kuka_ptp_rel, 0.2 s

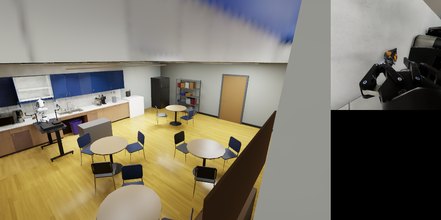R joints -10 38 4 -97 40 125 -38, 664 50 155, 1 57 -82, -7 82 57, 58. Camera -5856 957 1906, 64 -71 -30, -74 -67 0

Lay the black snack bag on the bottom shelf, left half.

PTP_REL {A1 0.26, A2 4.60, A3 0.24, A4 6.41, A5 -0.58, A6 -2.12, A7 1.53}
GRIP(57.7)
